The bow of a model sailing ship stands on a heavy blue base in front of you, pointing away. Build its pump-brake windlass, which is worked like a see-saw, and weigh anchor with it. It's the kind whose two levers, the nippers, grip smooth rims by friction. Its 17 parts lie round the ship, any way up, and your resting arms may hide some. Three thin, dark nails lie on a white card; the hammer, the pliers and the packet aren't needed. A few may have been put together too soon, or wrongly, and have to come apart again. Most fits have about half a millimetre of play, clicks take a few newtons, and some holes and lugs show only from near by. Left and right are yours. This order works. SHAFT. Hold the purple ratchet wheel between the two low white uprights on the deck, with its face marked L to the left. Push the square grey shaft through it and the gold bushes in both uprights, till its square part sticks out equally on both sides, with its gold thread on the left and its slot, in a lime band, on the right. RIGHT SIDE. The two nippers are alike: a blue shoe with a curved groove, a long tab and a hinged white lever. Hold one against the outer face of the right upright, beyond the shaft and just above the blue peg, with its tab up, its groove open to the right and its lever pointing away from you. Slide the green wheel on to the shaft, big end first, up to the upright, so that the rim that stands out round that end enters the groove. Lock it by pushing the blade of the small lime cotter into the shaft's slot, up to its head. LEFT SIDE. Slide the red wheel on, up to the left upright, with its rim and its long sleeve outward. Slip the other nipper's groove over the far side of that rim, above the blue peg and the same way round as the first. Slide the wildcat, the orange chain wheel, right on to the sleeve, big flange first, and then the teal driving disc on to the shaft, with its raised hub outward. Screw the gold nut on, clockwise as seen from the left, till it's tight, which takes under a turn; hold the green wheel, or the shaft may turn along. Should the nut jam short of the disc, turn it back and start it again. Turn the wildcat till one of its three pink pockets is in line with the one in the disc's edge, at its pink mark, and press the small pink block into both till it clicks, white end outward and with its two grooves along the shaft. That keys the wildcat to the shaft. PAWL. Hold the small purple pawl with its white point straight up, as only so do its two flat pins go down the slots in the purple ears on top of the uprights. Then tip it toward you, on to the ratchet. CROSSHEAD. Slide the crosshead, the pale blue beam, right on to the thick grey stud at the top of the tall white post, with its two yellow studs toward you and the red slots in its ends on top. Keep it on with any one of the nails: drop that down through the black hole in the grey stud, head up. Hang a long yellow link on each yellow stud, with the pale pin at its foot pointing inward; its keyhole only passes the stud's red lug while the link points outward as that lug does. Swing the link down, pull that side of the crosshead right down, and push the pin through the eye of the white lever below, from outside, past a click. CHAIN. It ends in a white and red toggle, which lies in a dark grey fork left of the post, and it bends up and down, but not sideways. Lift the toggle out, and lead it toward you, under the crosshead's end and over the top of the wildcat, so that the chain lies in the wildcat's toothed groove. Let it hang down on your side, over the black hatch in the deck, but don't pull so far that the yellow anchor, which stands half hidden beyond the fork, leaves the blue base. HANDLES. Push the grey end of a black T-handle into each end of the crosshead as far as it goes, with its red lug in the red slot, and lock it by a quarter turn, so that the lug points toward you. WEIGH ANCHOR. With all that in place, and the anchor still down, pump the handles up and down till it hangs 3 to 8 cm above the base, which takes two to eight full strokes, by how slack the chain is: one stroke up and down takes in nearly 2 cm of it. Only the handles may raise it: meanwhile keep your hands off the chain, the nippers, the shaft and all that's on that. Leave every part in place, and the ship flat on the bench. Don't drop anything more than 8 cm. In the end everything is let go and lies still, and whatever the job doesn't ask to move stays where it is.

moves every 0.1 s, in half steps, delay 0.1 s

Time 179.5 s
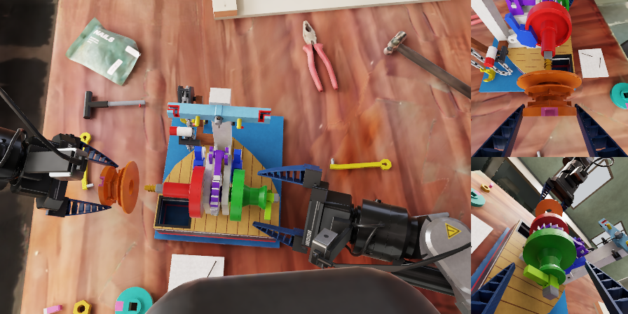C569 R507659291405516528506425565100e601637212 L446661298571570499492507401070e381595238

L532506497
L528502497
L526500498
L523500497
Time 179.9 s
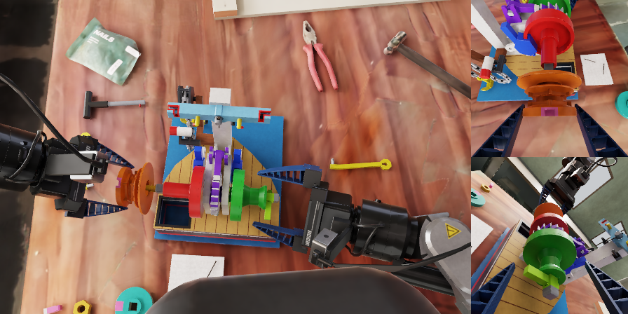C569 R507659291405516528506425565100e601637212 L452662298571570500492508401070e381596239

L521500498
L520502499
L520502499
L511500499
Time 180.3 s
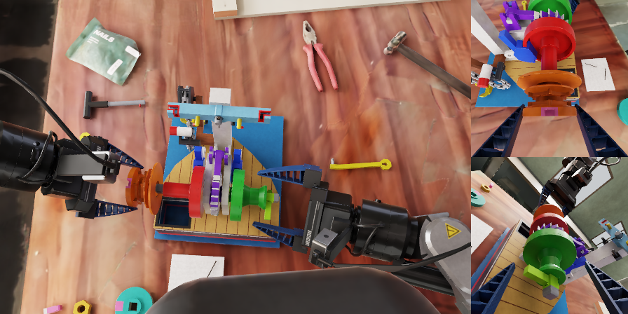C569 R507659291405516528506425565100e601637212 L457662297571570500492508401070e382596240

hold
hold
hold
R486502503
R474504506503502501500
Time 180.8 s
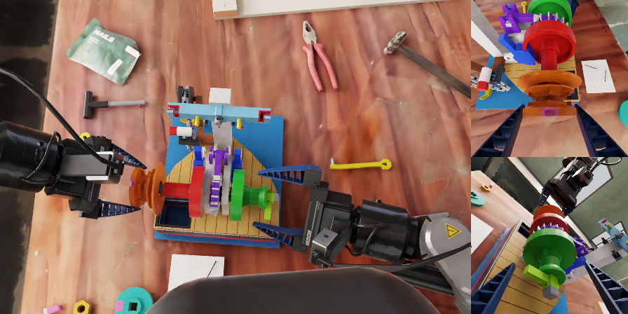C569 R506659291405517528506425566100e601637212 L457661297571570500491508401070e382597240

R480500505
R482500505
R480502505
R484500504
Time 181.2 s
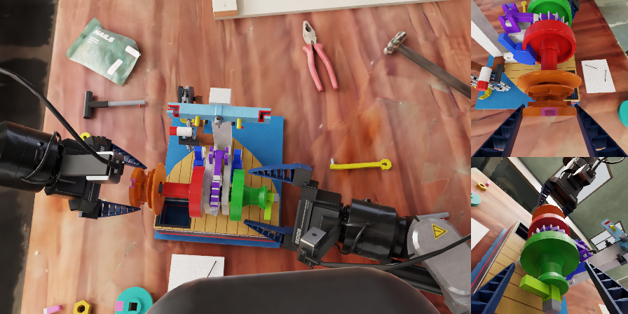C569 R502660292406516529507424565100e599639213 L457662297571570500491508401070e382597240

R488500504
R487502505
R487502505
R488500504
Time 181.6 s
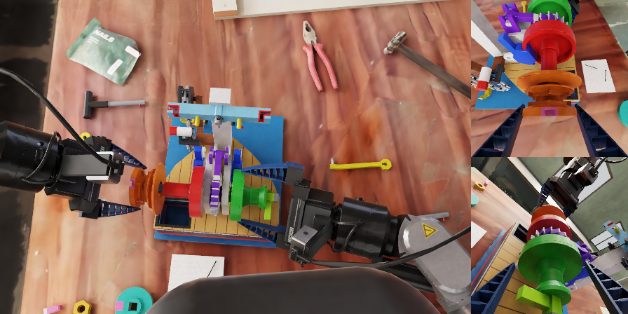C569 R500660293406516529507424565100e598640215 L457662297571570499491508401070e382597240

R488500504
R488502504
R491502505
R495500503
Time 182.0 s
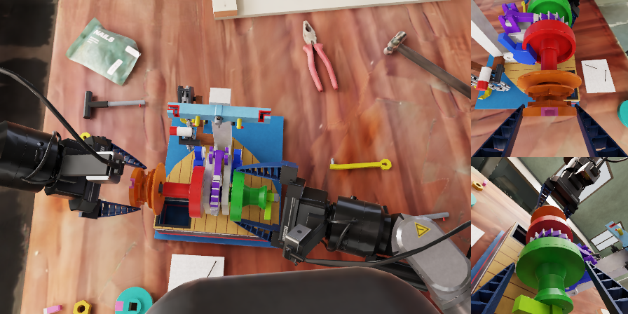C569 R498660294405516529507424565100e598641216 L457662297571570499491508401070e382597240

hold
R498498501500500500474
R498498501500500500474
R500500500502500499485
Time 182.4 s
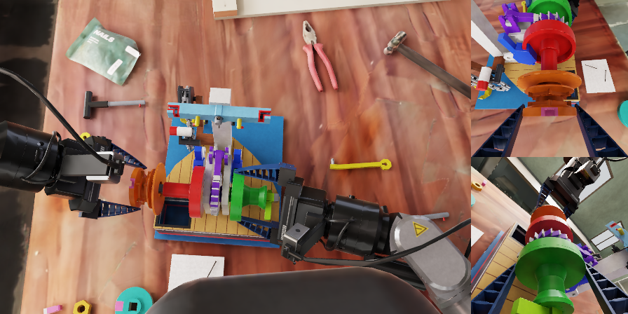C569 R497660294406516529507424565090e597641216 L457662297571570499491508401070e382597240

R500498500502500499485
R500498500500500500485
hold
hold
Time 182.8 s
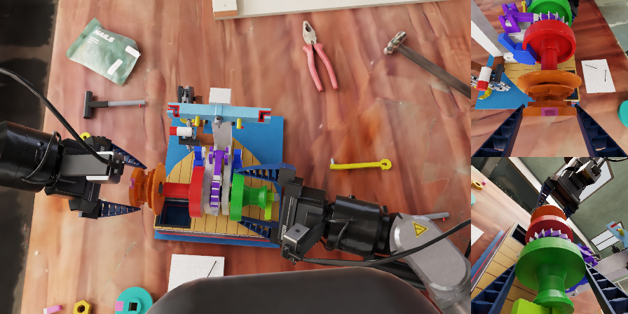C569 R497660294406516529506424564090e598641216 L457662297571570499491508401070e382597240

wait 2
L504500498499500503490
L508500498500502504490
L510498497
L508500498
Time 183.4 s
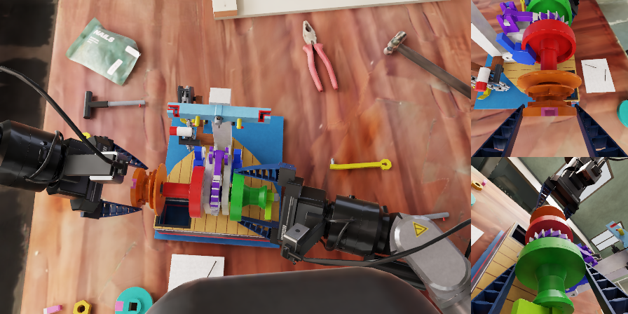C569 R497660294406516529507424565090e598641216 L458662297570572499491508401070e382596241

L506500499
L506500499
L506498499
L506500499
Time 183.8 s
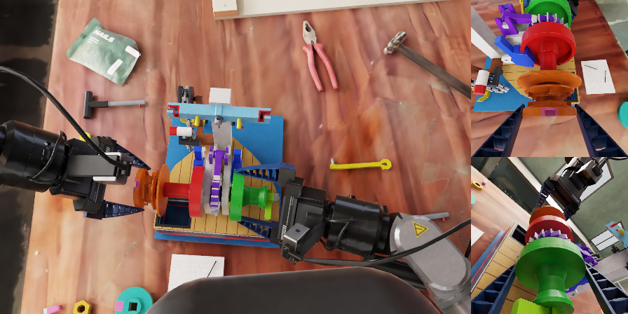C569 R497660294406516529507424565090e598641216 L459662297570572499491508401070e382596241

L511500499
L514500497
L519500497
L510500497
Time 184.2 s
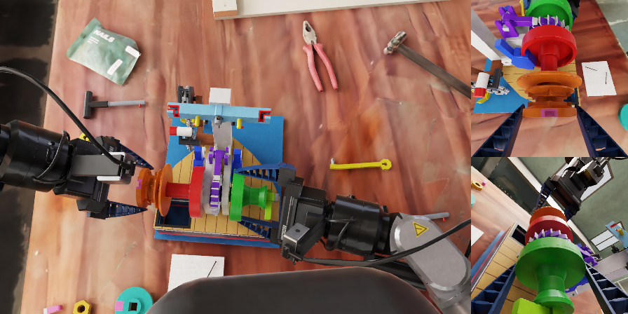C569 R497660294406516529507424565090e598641216 L461662297570572499491508401070e383597242

L508500498
L511500499
L513500498
L510500497
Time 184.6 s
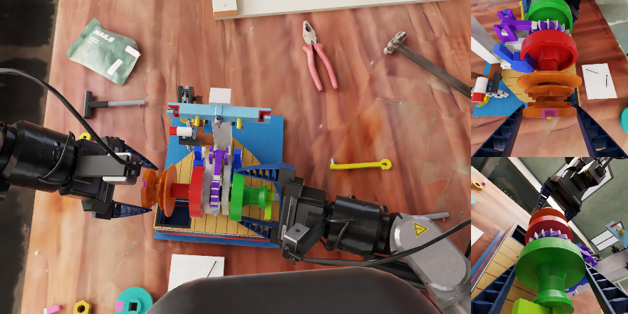C569 R497660294406516529507424565090e598641216 L463662297570572499491508401070e383597243

L510500497
L511500499
L513500498
L510500497
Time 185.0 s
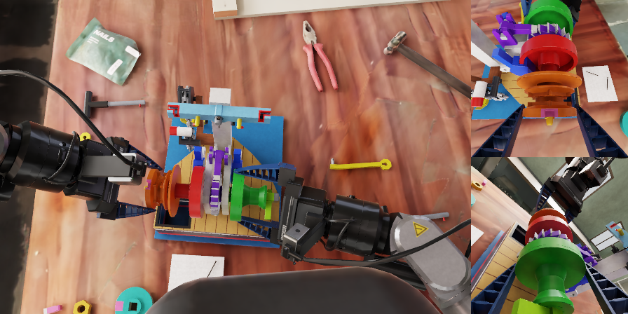C569 R497660294406516529507424565090e598641216 L464662297570572499491508401070e383597243

L510500497
L511500499
L513500498
L510500497
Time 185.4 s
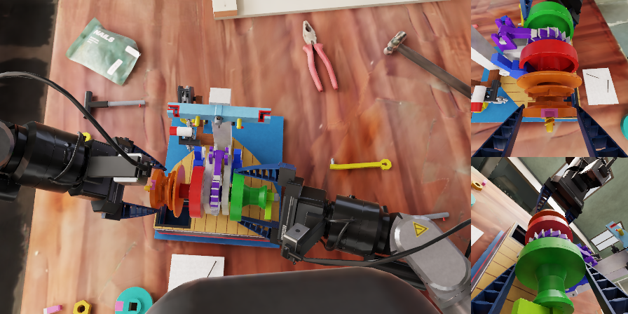C569 R497660294406516529507424565090e598641216 L466662296570572499491508401070e384597244

L510500497
L511500499
L513500498
L508500498
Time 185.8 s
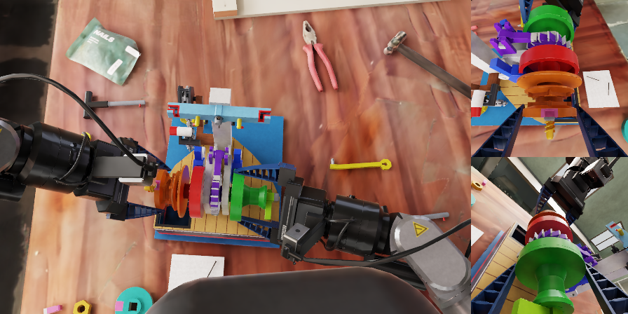C569 R497660294406516529507424565090e598641216 L468662296570572499491508401070e384598245

L510500497
L513500498
L510500497
L505500497
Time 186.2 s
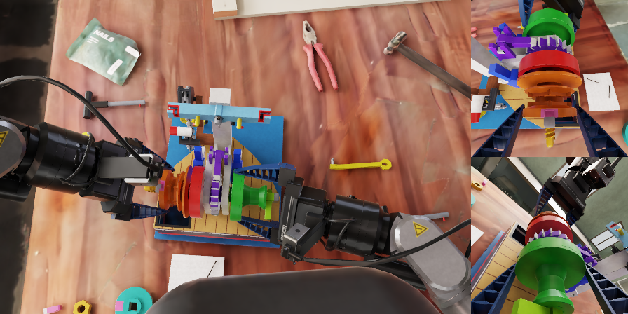C569 R497660294406516529507424565090e598641216 L470662296570572499491508401070e385598245

hold
hold
hold
L502500499500500500514
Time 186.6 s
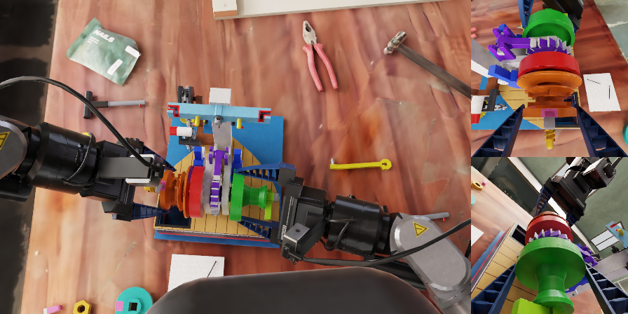C569 R497660294406516529507424565090e598641216 L470662296570572499491508401070e385598245

L502500499500500500513
L500500500500500500509
hold
hold
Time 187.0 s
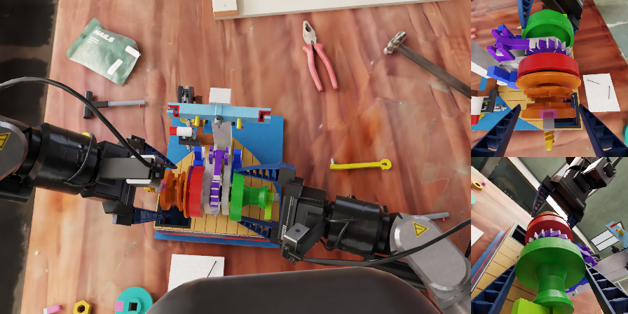C569 R497660294406516529507424565090e598641216 L471662296570572499490508401082e384597245

hold
L482484500
L467466501
L445468485
L434478466
L439516432499510507500
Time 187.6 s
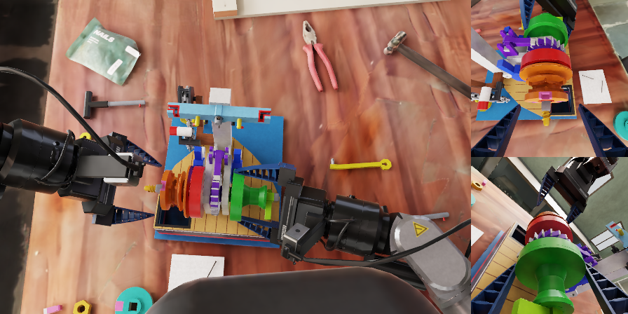C569 R497660294406516529507424565090e598641216 L463656294570571499490508401082e382593240

L450544411500522513500
L463566396498530519510
L469576395499532521510
L476572400497532517506e495516480
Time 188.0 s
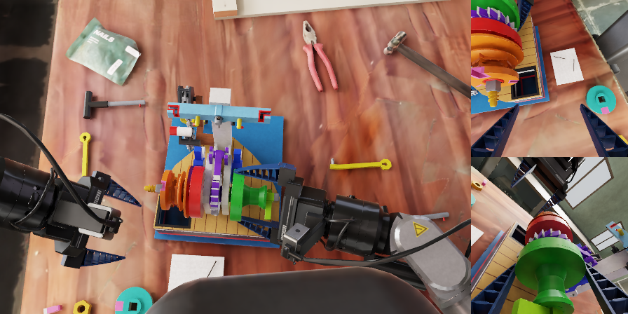C569 R497660294406516529507424565090e598641216 L453665276561578489473507404089e378589232

L478564408497530517500e496520484
L485554422498526514500
L486548429499522512500
L488540441498518510500
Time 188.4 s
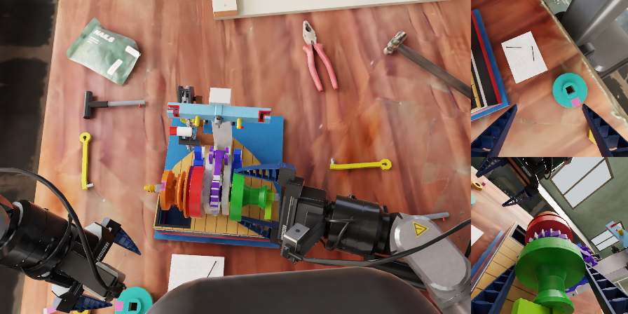C569 R497660294406516529507424565090e598641216 L449678259548585477453503412092e378592229

L488532450497516508500
L495516473500508504500
L499506489
hold
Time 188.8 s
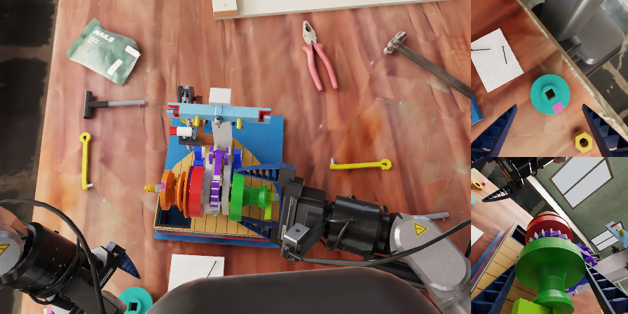C569 R497660294406516529507424565090e598641216 L447683251542587473446500416092e377593229

hold
hold
L504512494497500499500
L511524490
L509516491
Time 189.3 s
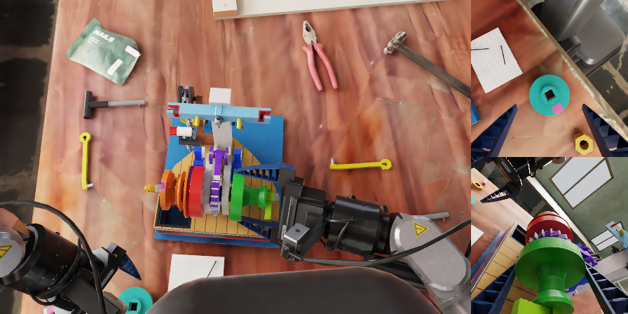C569 R497660294406516529507424565090e598641216 L448685251542587473446500416092e377594229

L507514492
L508518494
L508512494
L507510496
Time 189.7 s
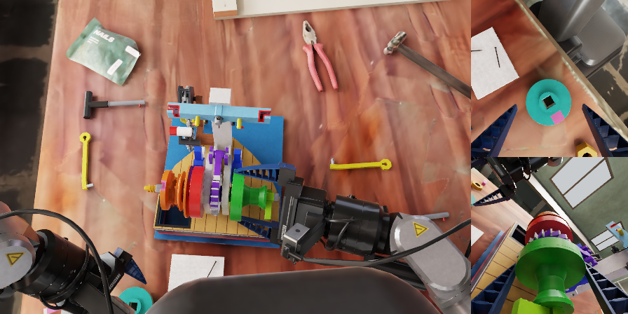C569 R497660294406516529507424565090e598641216 L449688249542587473446500416092e378597229

L505512497
L506512495
L504510495
L504510495
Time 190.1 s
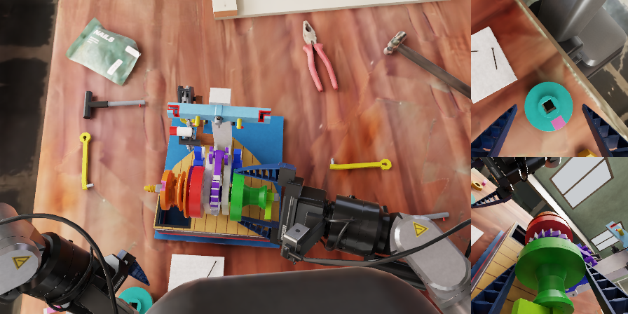C569 R497660294406516529507424565090e598641216 L450691248542587473446500416092e378599230

L505510497
L505508497
L504504498
hold
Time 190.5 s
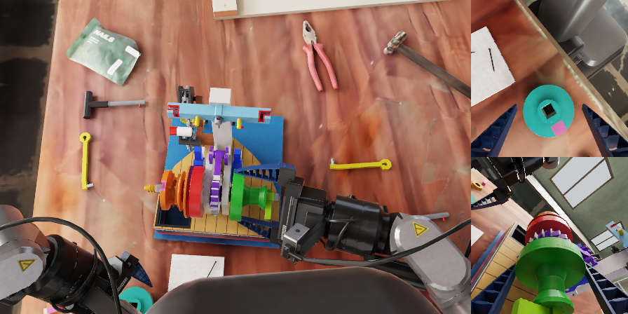C569 R497660294406516529507424565090e598641216 L451692248542587473446500416092e379601230

L500502500500502500463
L500502500500502500463
L500500500500500500477
L500500500500500500486
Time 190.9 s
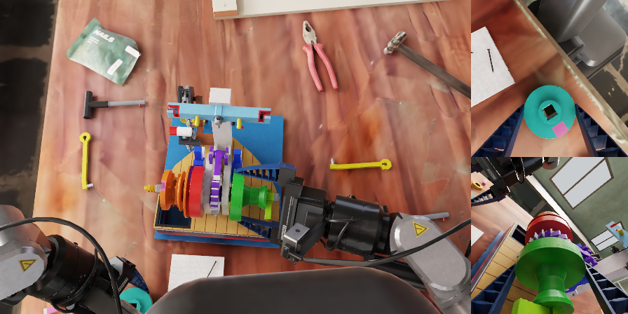C569 R497660294406516529507424565090e598641216 L451692248542586472446499416070e379600230

L500500500500500500486
L500500500500500500486
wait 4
L500476500
L500454500
L499444507493490499490
L499446512484480499490
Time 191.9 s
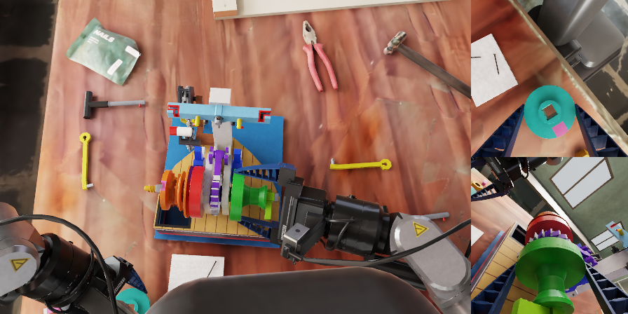C569 R497660294406516529507424565090e598641216 L451686247543586471447498415070e378597230

L498462523472462503490
L498474532463450503490
L499478538458446501490
L500478540455442500490
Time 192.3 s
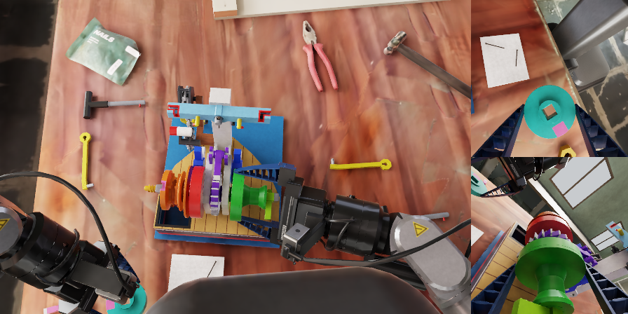C569 R497660294406516529507424565090e598641216 L451678252553578465479472406070e378596231

L501478542455440500490
L499478543455440500490
L498478544454442499490
L497478542453442499490
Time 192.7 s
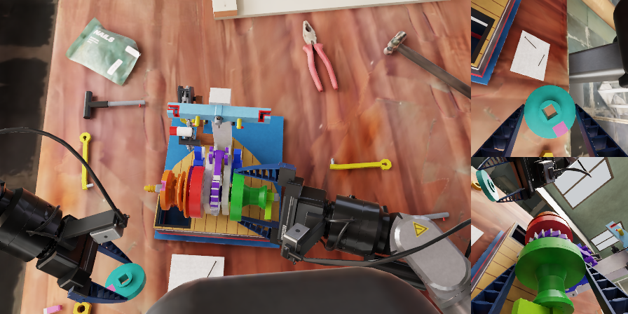C569 R497660294406516529507424565090e598641216 L451674260566567467514445418070e379598233

L498480544452442498490
L498480544452444498490e501516497
L496482545451444496490
L495480547451444496490
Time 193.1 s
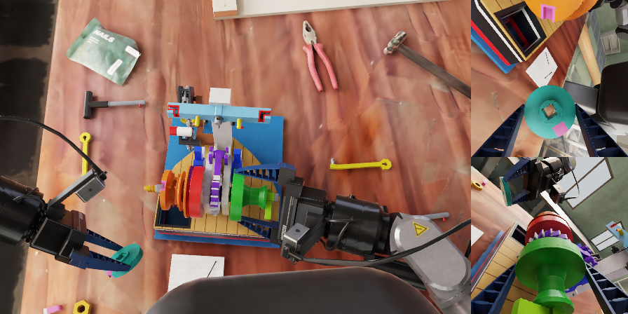C569 R497660294406516529507424565090e598641216 L451670269580555476542421455070e379600233

L493482548449444497490
L493484548450444494490
L490486550449444492490
L490488552447446493490
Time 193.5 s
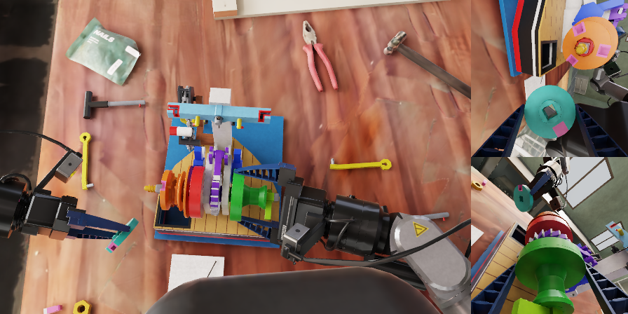C569 R497660294406516529507424565090e598641216 L450665279589546492546412507070e379601232

L495488552449450492490
L499488550449452492490
L503490546453456490490
L509490540457462490490
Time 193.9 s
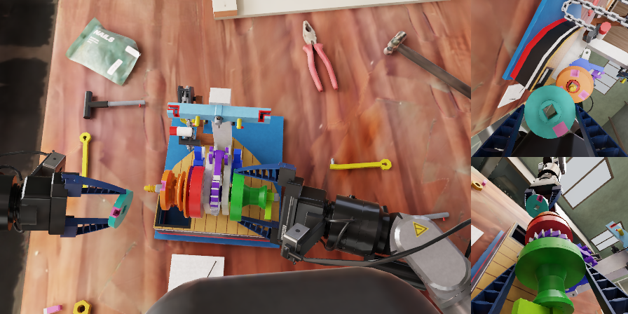C569 R497660294406516529507424565090e598641216 L449663290591541509529422556070e379600231

L512492532462468492490
L512492528468474494490
L524494517478482496490
L536496509487490497490e500506496
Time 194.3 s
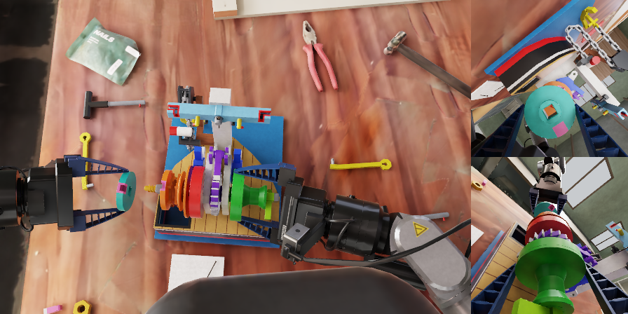C569 R497660294406516529507424565090e598641216 L452662297590540519510439579070e379599231

L530496501494496496490e500510496
L518496500
L513498498
L513498498
